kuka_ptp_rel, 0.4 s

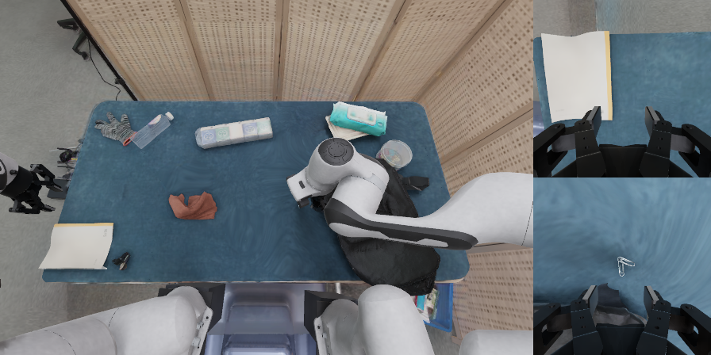R joints 102 -48 -93 -151 -69 127 -98, 376 -127 81, 0 -1 -100, 88 47 0, 52. L joints 19 -1 34 -137 5 133 -90, 284 636 178, -7 0 -100, 99 7 -7, 50. Camera 134 2 851, 36 2 -93, 8 -100 0

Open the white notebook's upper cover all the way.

R: GRIP(52.3)
L: PTP_REL {A1 0.60, A2 4.40, A3 0.14, A4 -2.21, A5 -5.42, A6 7.63, A7 4.11}
L: GRIP(50.2)
